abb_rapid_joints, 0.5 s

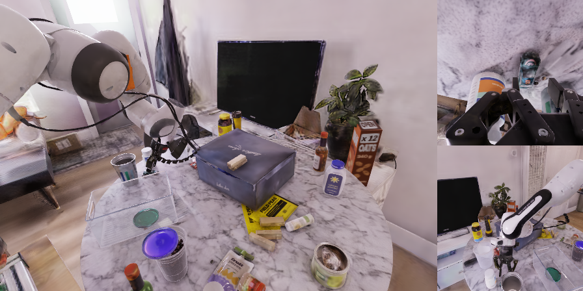R joints 5 58 23 -87 13 137 -112, 569 365 41, -26 42 -87, -86 -51 1, 44. Camera 151 -423 575, 66 58 -47, 63 -77 -7
MoveAbsJ [5.3,58.3,23.3,-87.3,13.4,136.8,-112.3], vmax, fine, tool0;
g_MoveTo 43.6;

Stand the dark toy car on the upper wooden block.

MoveAbsJ [5.7,61.3,23.0,-85.4,13.1,138.2,-113.2], vmax, fine, tool0;
g_MoveTo 44.3;
